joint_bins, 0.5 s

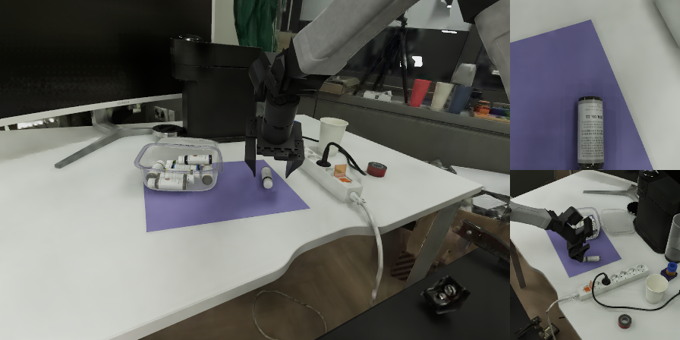R joints -2 126 87 -19 17 21, 499 -51 51, 51 -31 -80, -47 -88 4, 68. Camera 61 263 307, 77 -48 -43, -49 -87 10

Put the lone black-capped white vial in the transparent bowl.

124 152 148 133 127 126 235
